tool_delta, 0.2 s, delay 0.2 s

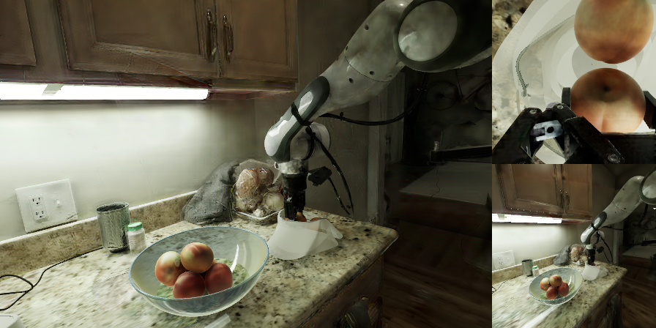R 141 340 793, 1 100 -2, -48 -1 -88, 67. Camera 380, -1 17 99, 100 7 0

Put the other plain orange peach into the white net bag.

R494496513501498502499
